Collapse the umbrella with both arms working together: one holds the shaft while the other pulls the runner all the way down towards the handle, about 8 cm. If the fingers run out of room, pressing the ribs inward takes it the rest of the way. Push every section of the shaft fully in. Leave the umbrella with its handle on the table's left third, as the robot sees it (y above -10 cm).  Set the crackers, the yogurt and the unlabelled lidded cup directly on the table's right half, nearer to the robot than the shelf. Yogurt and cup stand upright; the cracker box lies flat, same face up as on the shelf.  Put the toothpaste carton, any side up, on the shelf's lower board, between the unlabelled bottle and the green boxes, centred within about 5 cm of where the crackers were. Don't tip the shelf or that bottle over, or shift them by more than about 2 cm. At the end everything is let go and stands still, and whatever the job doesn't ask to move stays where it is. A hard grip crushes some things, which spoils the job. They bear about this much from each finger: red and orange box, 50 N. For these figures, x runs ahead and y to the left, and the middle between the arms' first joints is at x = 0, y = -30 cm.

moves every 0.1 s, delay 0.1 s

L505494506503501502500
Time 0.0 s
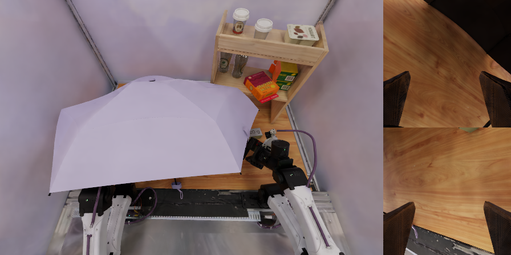C559 R555685326457559568575565490090 L426662333482531593570437535090

L510488511506502504500
L518477522512503507500
L518467532518500509500
L516458539522497511500
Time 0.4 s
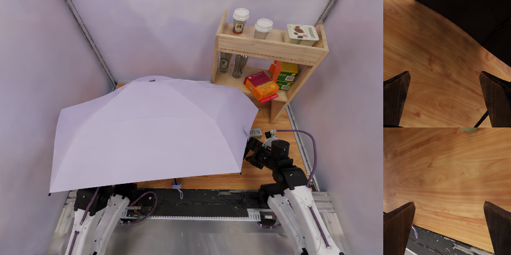C559 R555685326457559568575565490090 L432661334490528595575439526090

L516451542526496511500
L516444542528496512500
L520441541529499512500
L525439537530502512494
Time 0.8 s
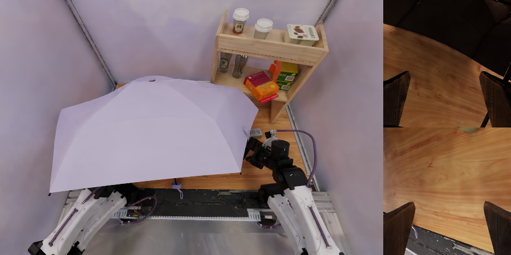C559 R555685326457559568575565490090 L440652348491509599583446513090

L528440534530504511494
L527447523527504509474
L524453512523504507477
L520460503520504505484
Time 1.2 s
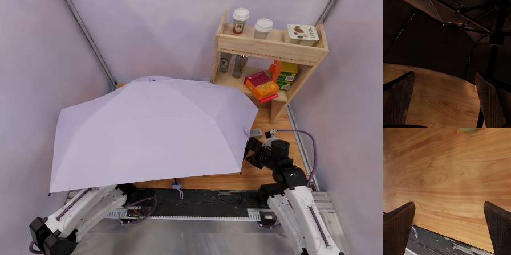C559 R555685326457559568575565490090 L449641359494489599589455501070

L515467500516503504500
L510476499513501503500
L509483499509501503483
L508487499508501503483
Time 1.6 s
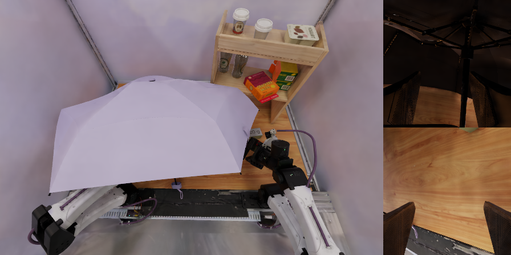C559 R555685326457559568575565490090 L454633360498476597591459492060

L507488499507501503489
L508489499506501503500
L509491499506501504500
L507493498505501503500
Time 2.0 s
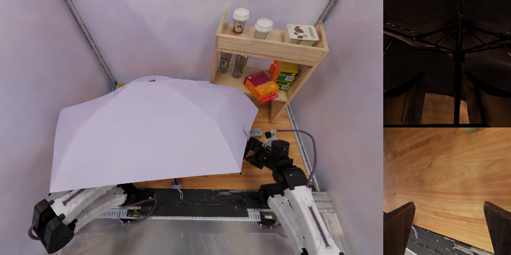C559 R555685326457559568575565490090 L456631360499471596591461489046

L504493498504500502500
L501495498503500501500
L501496498
L500497498
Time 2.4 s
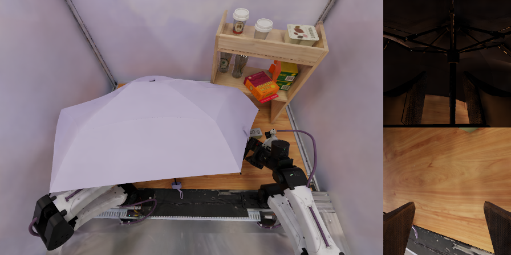C559 R555685326457559568575565490090 L458631361500470595592463488046

L500497498
L501498499
hold
hold
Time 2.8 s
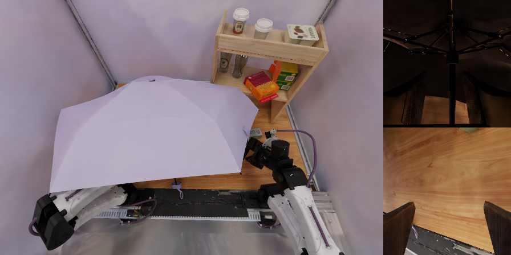C559 R555685326457559568575565490090 L458630360500469595592464488046

hold
hold
hold
L504499506500500501495
L508498511500500501495
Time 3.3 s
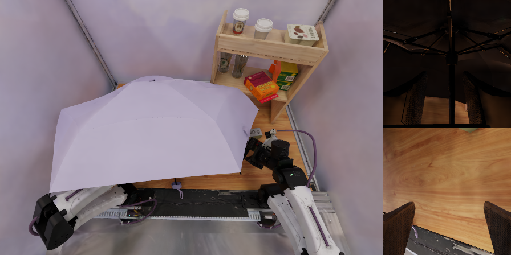C559 R555685326457559568575565490090 L458630360500468595592464488045

L508496511
L507493513
L504485511502501498500
L502477509505501496500
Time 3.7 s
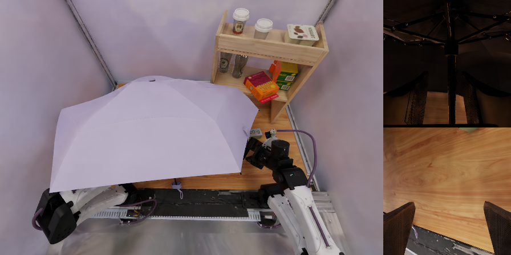C559 R555685326457559568575565490090 L461635364501472596594467489041

L502475508505501495500
L502478509505501496495
L502480510504502496495
L501479510504502496500
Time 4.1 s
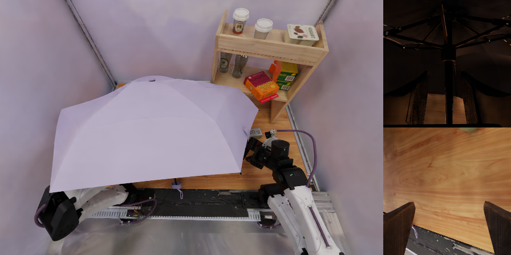C559 R555685326457559568575565490090 L462634366501472596594468489040

L501479509504502495500
L502479506504502495500
L502481503504502495500
L501481502504502495500
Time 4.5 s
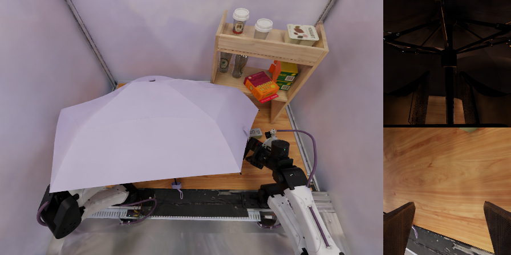C559 R555685326457559568575565490090 L462634369501472596594468490037

L500480501505502495500
L500481501504502495500
L500483501504501496500
L500489501502501497500
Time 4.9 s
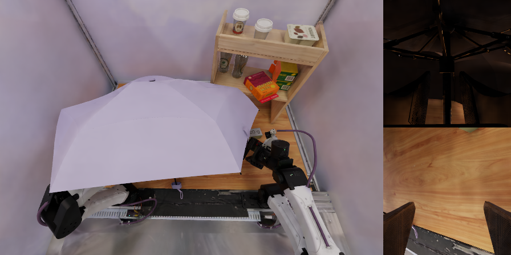C559 R555685326457559568575565490090 L462632369501470595594467488037

L500496500
L500497500
L500497500
L500497500
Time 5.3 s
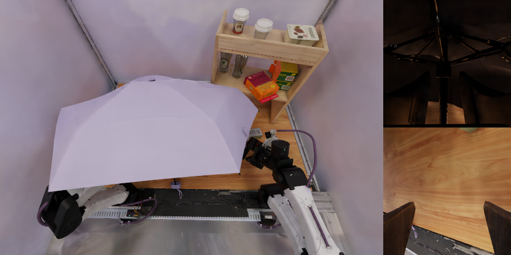C559 R555685326457559568575565490090 L462630369501469595592464487037

L500498500
hold
hold
hold
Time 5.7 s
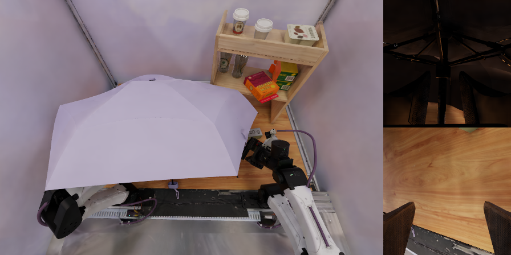C559 R555685326457559568575565490090 L462629369501468595592464487037

hold
L498498499500501501494
L496495499501503501494
L496495499501503500465
L498495498501503500469
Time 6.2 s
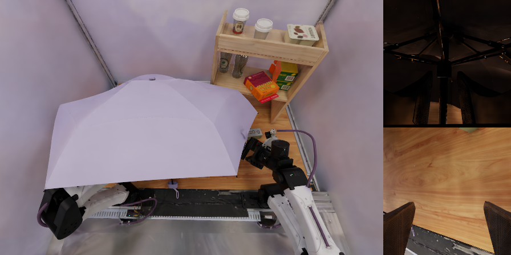C559 R555685326457559568575565490090 L461629369502469595593465486025

L501495497501503499482
L502496497501502499482
L501496497501502499482
L500496497
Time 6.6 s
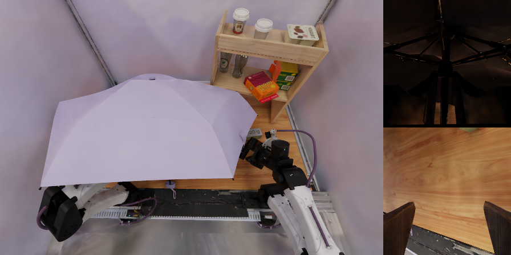C559 R555685326457559568575565490090 L461628369504469595593466485019

L500496498
L499496498
L499497499
L499497499
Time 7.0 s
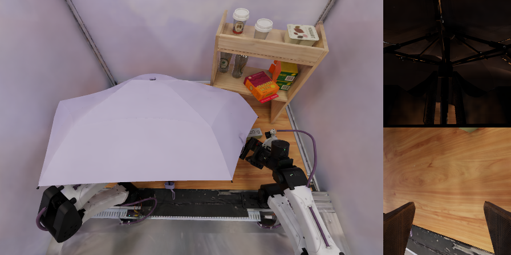C559 R555685326457559568575565490090 L462628369505469595593466484019

L499497500
L499497499
L499497499
L499497499
L499497500
L499497500
L499498500
L499498500
L499498500
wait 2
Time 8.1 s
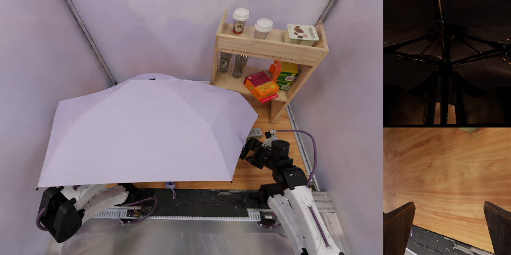C559 R555685326457559568575565490090 L461628369505468595592465483019

hold
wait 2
L499503501500501499506
L497506501500503499500
L497508502500505498500
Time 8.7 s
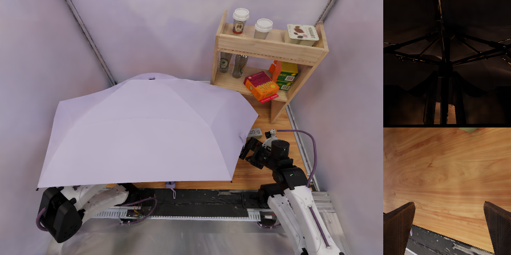C559 R555685326457559568575565490090 L461627369505468595592465483019

L500509500500505499514
L504511499500505500511
L505511498501503502513
L503512499502501503500
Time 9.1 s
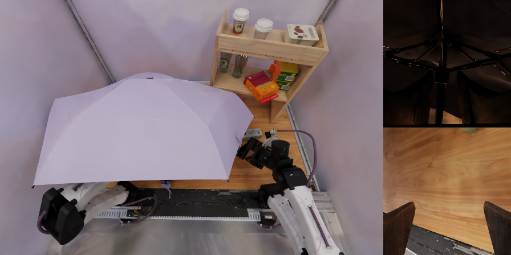C559 R555685326457559568575565490090 L459625370505465593590462481031

L502516501500500504500
L503520502498500505500
L504524503496500506500
L504527504494500507500
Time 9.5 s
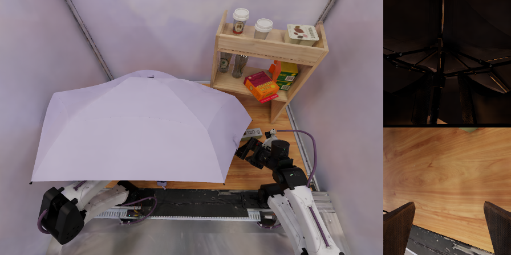C559 R555685326457559568575565490090 L459621368504458591589459478033

L505529505493500508500
L505530505493500508500
L505529505493500508500
L504523504494500506500
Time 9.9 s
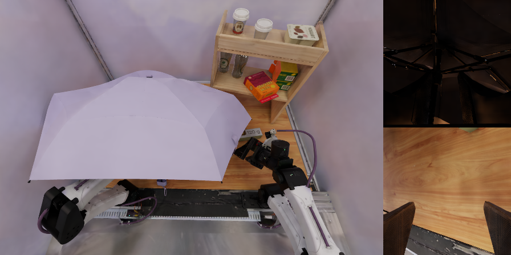C559 R555685326457559568575565490090 L458622368504458591589460478033

L504515504495500505500
L502509502497500503500
L502505501
L501504501
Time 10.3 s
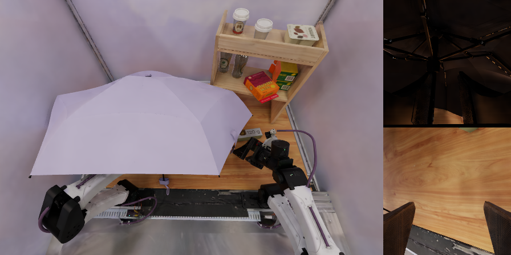C559 R555685326457559568575565490090 L459627369506462592591464480033

L501502500
hold
hold
hold
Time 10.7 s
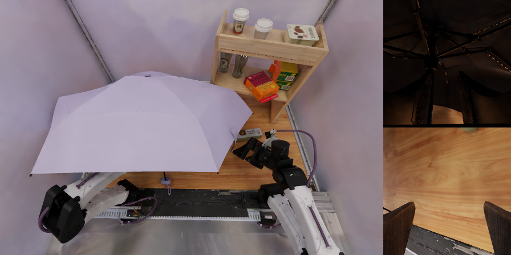C559 R555685326457559568575565490090 L459628369506463593591465480033

hold
L499498500
hold
L499498500
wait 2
L497497499500501499505
L493496499500501499505
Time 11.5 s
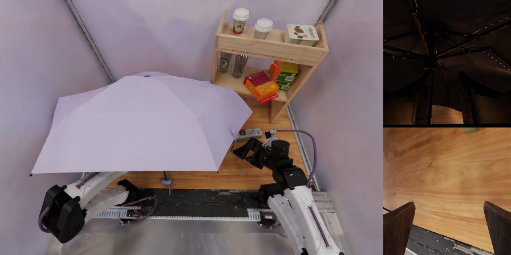C559 R555685326457559568575565490090 L459628369506464593592465480034

L489498501500502498507
L487500503499503497500
L491502503499504497500
L497504505498504498500
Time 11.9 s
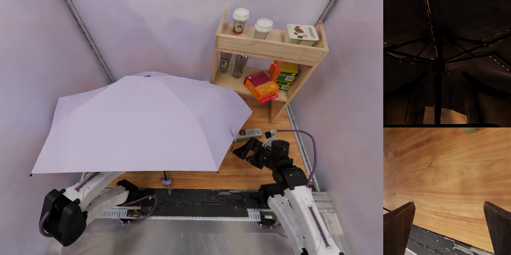C559 R555685326457559568575565490090 L456627370505463593591464481041

L501503506498504499500
L501501507498504499500
L501500509499503499495
L502497510499502498495
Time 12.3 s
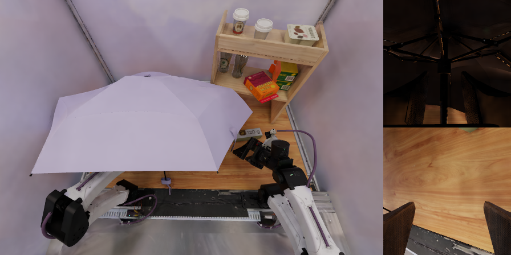C559 R555685326457559568575565490090 L455629372507465593591464479041

L502493509
L501488505502501498500
L499482502504501497500
L499480500504501497500
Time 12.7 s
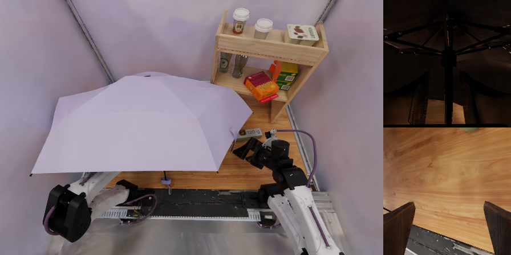C559 R555685326457559568575565490090 L455633375509469595591464480037

L499479500504501497500
L499480500504500497500
L499480500504500497500
L499484500504500497500
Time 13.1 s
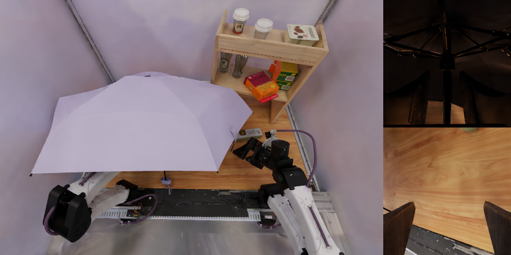C559 R555685326457559568575565490090 L455631375509467594591464479037

L498491500
L499497500
L499497500
L500498499
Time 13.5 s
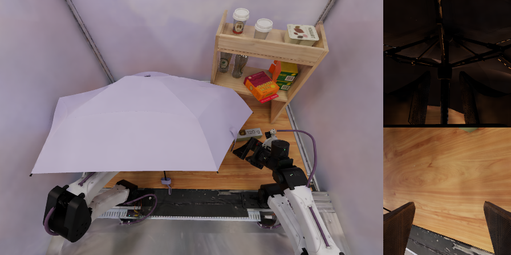C559 R555685326457559568575565490090 L455629375508465593590462478037

L500498500
hold
hold
hold
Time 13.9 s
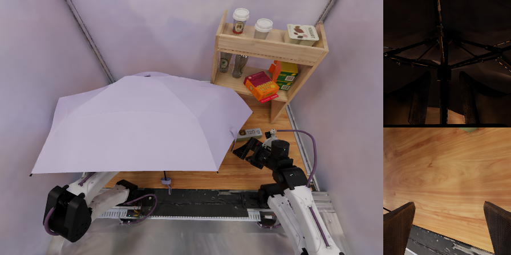C559 R555685326457559568575565490090 L455628375508464593590462478037

hold
hold
L500501501499500500493
L500501502499500500493
L500501502499500500465
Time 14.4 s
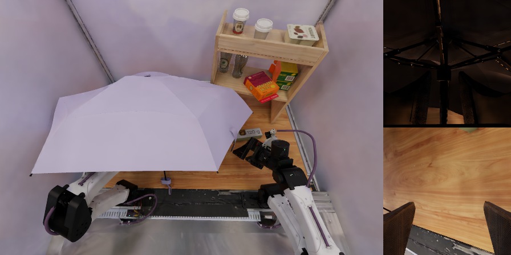C559 R555685326457559568575565490090 L455628375508464593590462477033

L501502502499500501470
L501502501499500501482
L501502501499500501483
L501502501499500501483
L501502501
L501502501
L501502500
L501502500
hold
hold
hold
L500502500
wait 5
L499502500500500500514
L499502500500500500509
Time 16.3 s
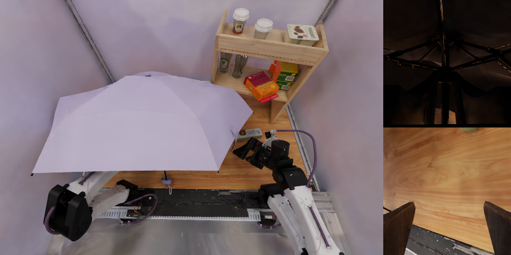C559 R555685326457559568575565490090 L455628375508464593590462478018

L499502500500500500508
hold
hold
hold
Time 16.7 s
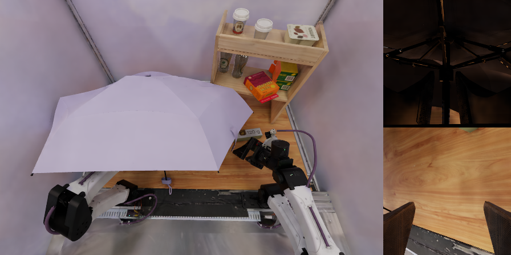C559 R555685326457559568575565490090 L455628376508465593590462478027

hold
L501501501
L502502502
L502503502
L502503502
L501502501
L500502500
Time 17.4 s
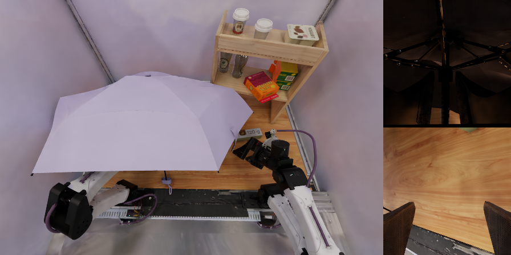C559 R555685326457559568575565490090 L455628376508465593590462478027

L500503500
L500503500500500500473
L501503501499500500473
L501504501499500500483
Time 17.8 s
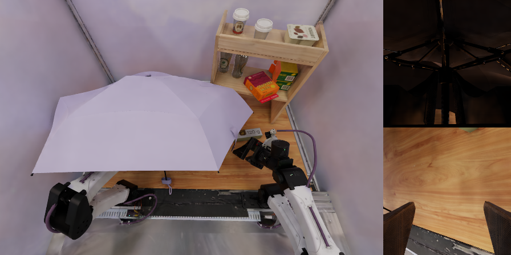C559 R555685326457559568575565490090 L455628376508464593590462477018

L500504501499500500483
L499504501499500500483
L499504500
L501504500
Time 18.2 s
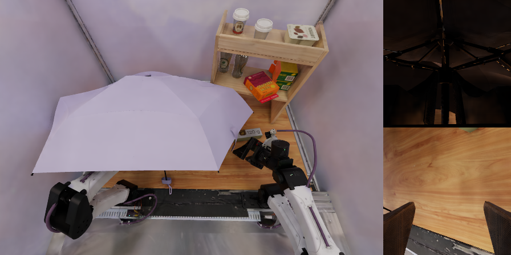C559 R555685326457559568575565490090 L455628376508464593590462477019

L501504500
L501504500
L500504501
L500504501
L501504501
L501504501
L501504500
L501503501
L501503501
L501503501
L500503501
L498497498498497500490
L496490495498495499490
L492480490498491498490
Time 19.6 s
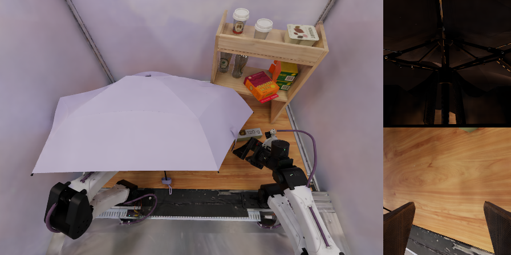C559 R555685326457559568575565490090 L455628376508464593590462477019

L488470488497487496490
L481461487497484495490
L475454486498481494490
L469451485499480493490
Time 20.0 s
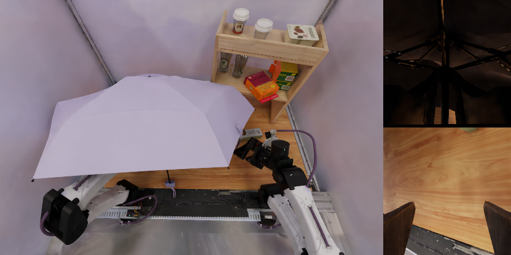C559 R555685326457559568575565490090 L456626373503470595590460485019

L466449483500480492490
L463446481501482491490
L462442479502483489490
L461439477504485487490
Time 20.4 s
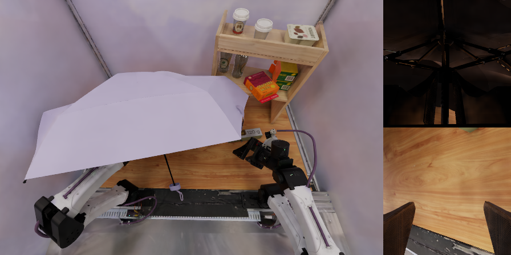C559 R555685326457559568575565490090 L449621371487479597591458503019

L460439477505486484490
L459442478507488482490
L459445479507489480490
L458448480509491479490
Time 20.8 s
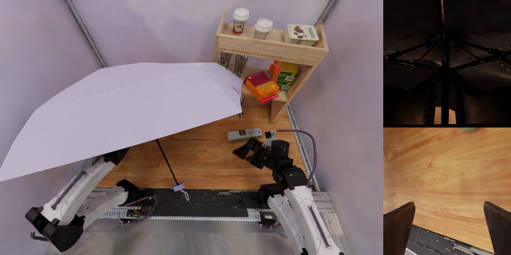C559 R555685326457559568575565490090 L441612367475484595587452515019

L461449480510493479490
L465451481512495479490
L470451482514497479490
L476452485516500479490
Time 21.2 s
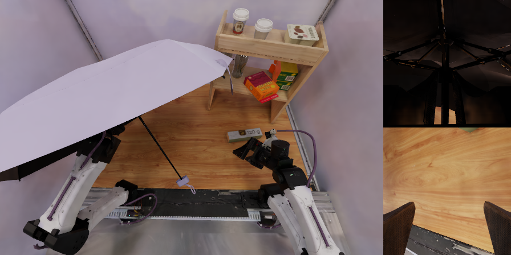C559 R555685326457559568575565490090 L430608365464489593578443524019

L479453486517501479490
L482453487519502480490
L485451487520503480490
R496494498500499504500 L488451487522503481490
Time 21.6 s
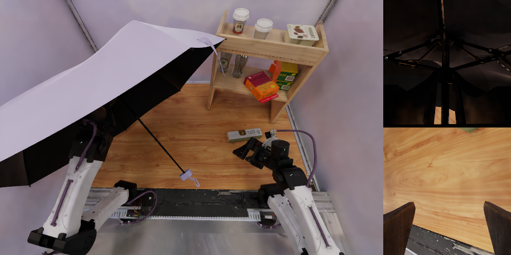C559 R555685326457559568575565490090 L422607364458494591566430525019

R493488495500498508500 L490450488523503481490
R486477491501497515500 L492450489523503482490
R480467487502496521500 L493451489524502482490
R475459484502494525500 L494453491524502483490
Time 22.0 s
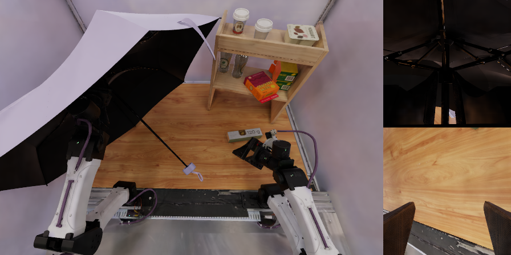C559 R554683325453556568571570491090 L418606365458495590555419521019

R472455482501493528500 L495456492524502483490
R472452481501493529494 L496459495524502484490
R472451481501493530494 L497463497524501484490
R472448482503493530494 L499466499524501484490
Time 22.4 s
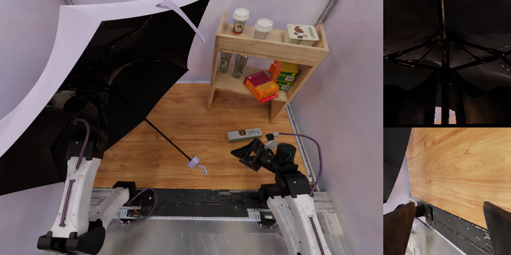C559 R548674320438543566552585494087 L417606366457494590544411515019

R472447483503493530500 L499467499524501484490
R471449482502492530500 L500466499525500483490
R472451483501493530500 L501465499525500483490
R481465490500496523500 L500461496524499487490
